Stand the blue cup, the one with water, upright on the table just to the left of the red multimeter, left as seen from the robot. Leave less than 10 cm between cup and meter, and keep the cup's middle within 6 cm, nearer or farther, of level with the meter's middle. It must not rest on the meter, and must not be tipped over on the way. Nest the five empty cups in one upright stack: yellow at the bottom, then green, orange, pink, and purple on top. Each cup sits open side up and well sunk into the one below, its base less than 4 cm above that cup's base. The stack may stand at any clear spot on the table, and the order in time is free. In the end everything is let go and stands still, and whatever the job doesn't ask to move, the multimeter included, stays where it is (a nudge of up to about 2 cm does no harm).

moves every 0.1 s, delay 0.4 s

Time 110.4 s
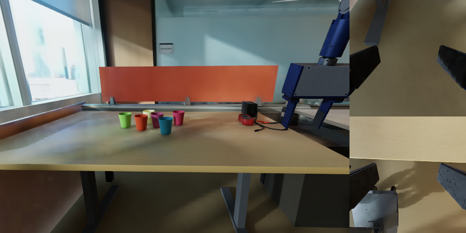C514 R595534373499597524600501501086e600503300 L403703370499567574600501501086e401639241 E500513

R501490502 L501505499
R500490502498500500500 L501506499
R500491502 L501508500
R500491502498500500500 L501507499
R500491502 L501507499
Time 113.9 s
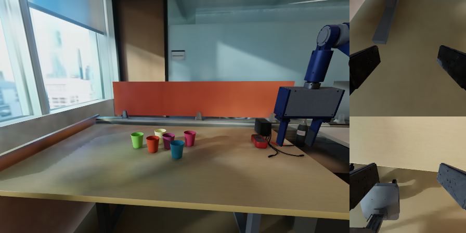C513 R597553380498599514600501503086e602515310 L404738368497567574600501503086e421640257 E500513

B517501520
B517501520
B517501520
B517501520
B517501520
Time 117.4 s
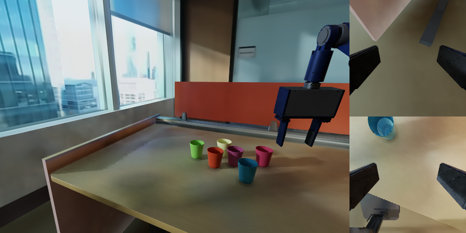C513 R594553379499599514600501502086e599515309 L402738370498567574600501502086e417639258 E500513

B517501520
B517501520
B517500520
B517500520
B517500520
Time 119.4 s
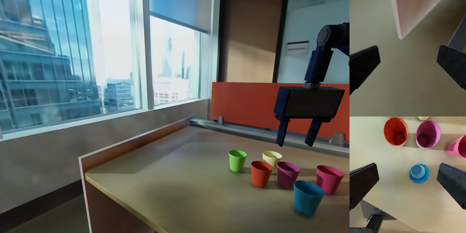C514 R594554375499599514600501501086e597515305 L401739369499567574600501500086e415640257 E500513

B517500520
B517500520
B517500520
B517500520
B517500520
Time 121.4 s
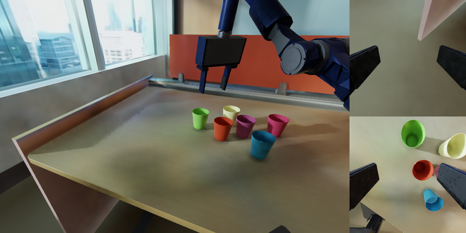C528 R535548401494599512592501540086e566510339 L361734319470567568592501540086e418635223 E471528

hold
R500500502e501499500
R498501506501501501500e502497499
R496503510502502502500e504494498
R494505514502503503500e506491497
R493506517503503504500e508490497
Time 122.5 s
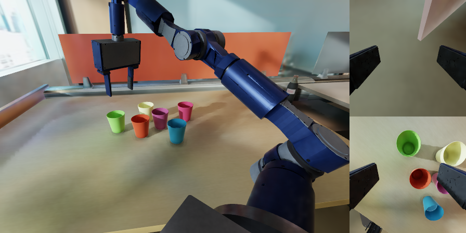C528 R448555404483598513564501577086e513507354 L340736239441567544560501580086e437637183 E447528

R495515514506503506500e516483491
R496517509506502505500e516484492
R496516505506500506500e516485491
R496516500505499506500e516486491
R497515495505499505500e516487492
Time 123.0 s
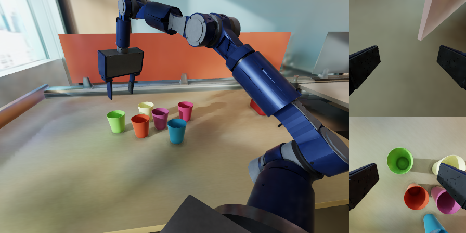C528 R445563413474594523568501573086e520500351 L340736239441567544561501580086e437637183 E447528

R497512494506499506500e515488492
R497512490505498505500e514489492
R497509489504498505500e512491493
R497507489503498504500e511493494
R498505489503498503500e509494495
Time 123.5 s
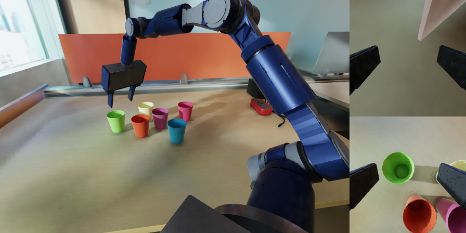C528 R443572413464588532567500574086e528493347 L340736239441567544560501580086e437637183 E447528

R499504491502498503500e507495496
R500502495e504497498
Re501499499
hold
hold
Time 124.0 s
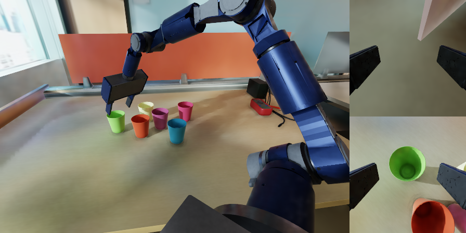C528 R441576407457583536564500577086e533489344 L340736239441567544560501580086e437637183 E447528

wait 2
R498503503
R496507506
R495507507
R497505505
R497505503
R496506503
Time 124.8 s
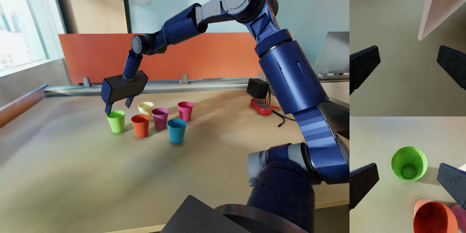C528 R441577408456582536564500577086e533489344 L340736239441567544560501580086e437637183 E447528

R497506503
R497505502
R497504502
R498504502
R498504502
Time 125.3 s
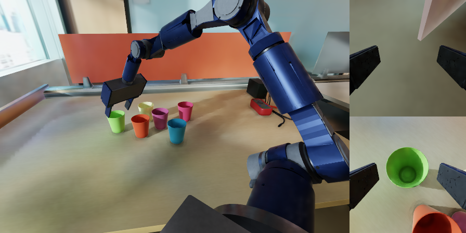C528 R439580410456582536564500576086e531491346 L340736239441567544560501580086e437637183 E447528

R498503502
R498503502
R498503501
R498503501
R498503502
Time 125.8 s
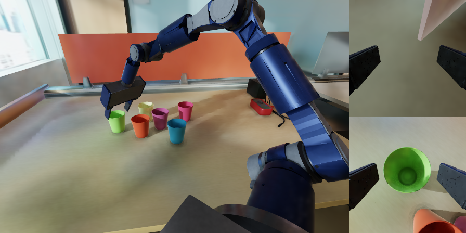C528 R438582412456582536564500576086e529493347 L340736239441567544560501580086e437637183 E447528

R498503502
R498503501
R498503501
R498503502
R498503502
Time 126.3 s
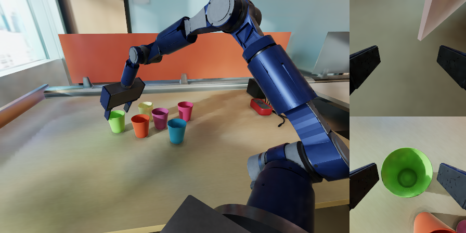C528 R437584412456582536564500576086e528494348 L340736239441567544560501580086e437637183 E447528

hold
hold
hold
hold
R500500500500500500495
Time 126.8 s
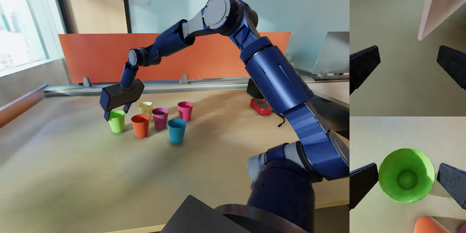C528 R436585413456582536564500576086e527495349 L340736239441567544560501580086e437637183 E447528

R500500500500500500495
R500500500500500500492
R500500499500500500492
R500500500500500500492
R500499500500500500495
R501499500500500500495
R500494500500500500506
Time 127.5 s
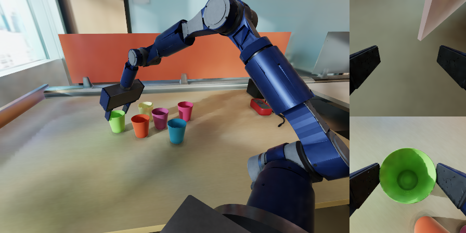C528 R436585413456582536564500576077e527495349 L340736239441567544560501580086e437637183 E447528

R500488500
R500486500
R500485500
R500486500
R500486500
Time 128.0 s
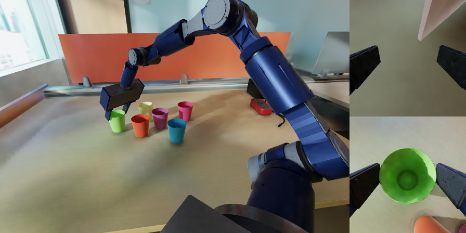C528 R436584413456582536565501576077e527495349 L340736239441567544560501580086e437637183 E447528

R500486500
R500485500
R500490499
R500491499
R501487500
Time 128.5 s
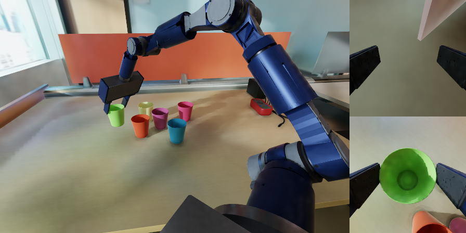C528 R436576414456582536565501576077e528493348 L340736239441567544560501580086e437637183 E447528

R500485500
R500490500
R500496500
hold
hold
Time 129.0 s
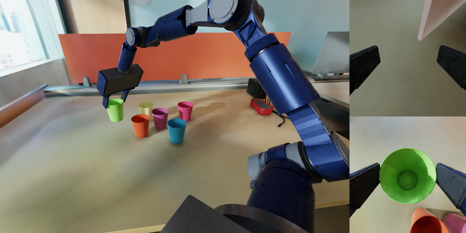C528 R436570414456582536565501576077e529492347 L340736239441567544560501580086e437637183 E447528

hold
R516490518e512500508
R555471555e538502527
R588465577500499500500e558507537
R577476561e549509529
R535492525e522504512
R507499504
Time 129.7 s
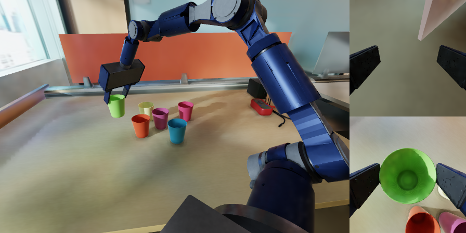C528 R445563423456582536563500577077e534493349 L340736239441567544560501580086e437637183 E447528

hold
hold
hold
hold
R499505498
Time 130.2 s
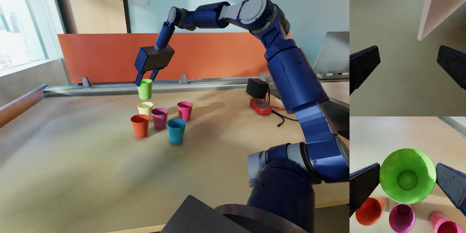C528 R465556439455582536563501577077e549495359 L340736239441567544560501580086e437637183 E447528

R498511496
R498513495
R498512495
R499507497
R500508499
R500512500
R500513500
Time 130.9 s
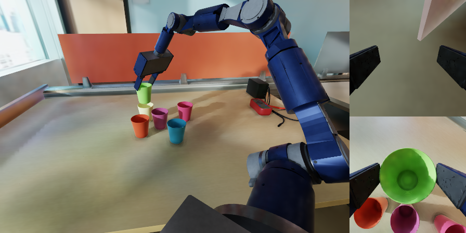C528 R464562437455582535563501578077e549495358 L340736239441567544560501580086e437637183 E447528

R500513501
R500514501
R501514500
R501513500
R500513500
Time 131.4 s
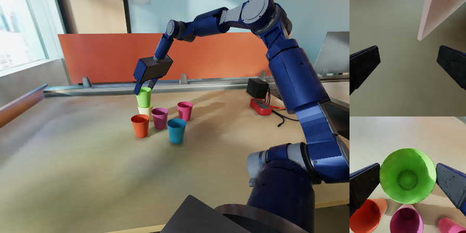C528 R464567437455582536563501578077e550495359 L340736239441567544560501580086e437637183 E447528

R500509500
R501508500
R500511500
R500512500
R500511501
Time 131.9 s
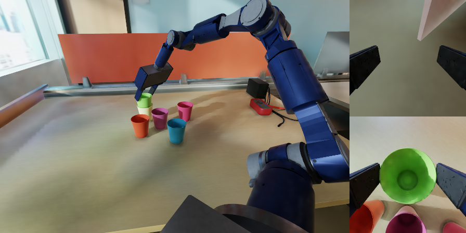C528 R464574436455582535563501578077e550496360 L340736239441567544560501580086e437637183 E447528

R500506501
R500502500500500500514
R500500500500500500509
hold
hold
